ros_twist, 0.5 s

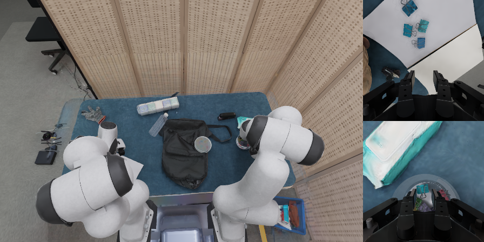R 430 -422 41, 24 -28 -93, -86 -51 -7, 28. L 225 426 109, -33 28 -90, -84 -53 14, 34. Camera -96 2 1160, 51 0 -86, 0 -100 0

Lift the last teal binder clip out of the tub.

right_twist: {linear: {x: 0.008, y: -0.007, z: -0.010}, angular: {x: -0.10, y: 0.01, z: 0.25}}
right_gripper: {position: 0.028}
left_twist: {linear: {x: 0.000, y: 0.000, z: 0.000}, angular: {x: 0.00, y: 0.00, z: 0.00}}
left_gripper: {position: 0.034}
